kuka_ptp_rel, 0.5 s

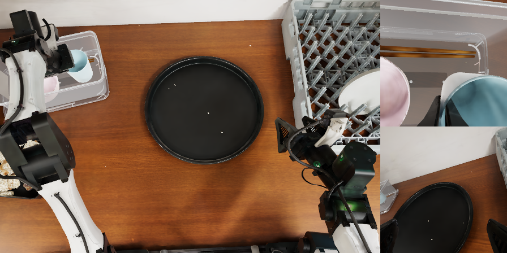R joints -8 44 19 8 -27 19, 301 -214 199, 90 33 -27, 19 -88 -44, 89. L joints 16 134 121 -51 6 -1, 545 387 107, 44 1 -90, 24 -96 11, 6. Camera 28 47 893, 37 -2 -93, -5 -100 0

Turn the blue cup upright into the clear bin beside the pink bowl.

R: PTP_REL {A1 0.14, A2 -0.08, A3 -0.02, A4 0.05, A5 0.16, A6 -0.23}
R: GRIP(89.7)
L: PTP_REL {A1 0.08, A2 0.57, A3 0.31, A4 -0.16, A5 0.20, A6 -0.07}
L: GRIP(0.0)
